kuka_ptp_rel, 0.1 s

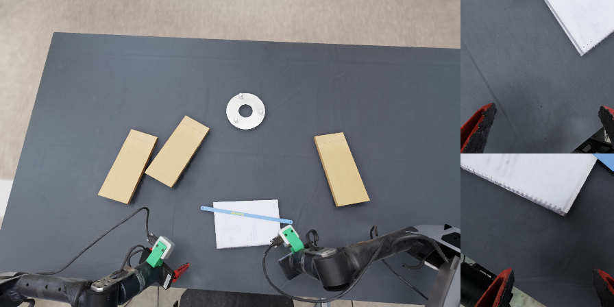R joints 12 133 -26 -31 -89 79, 196 -167 89, -3 18 -98, 45 -88 -17, 60. L joints 2 118 -20 64 70 -68, 199 162 88, 25 -47 -85, -53 -80 28, 81. Camera 310 -7 872, 24 1 -97, -1 -100 -1

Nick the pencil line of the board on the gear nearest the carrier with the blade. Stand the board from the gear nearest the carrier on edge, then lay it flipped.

R: PTP_REL {A1 0.10, A2 0.07, A3 -0.44, A4 0.27, A5 0.17, A6 -1.47}
L: PTP_REL {A1 0.55, A2 -0.47, A3 -0.17, A4 2.00, A5 -0.61, A6 1.58}
L: GRIP(79.6)
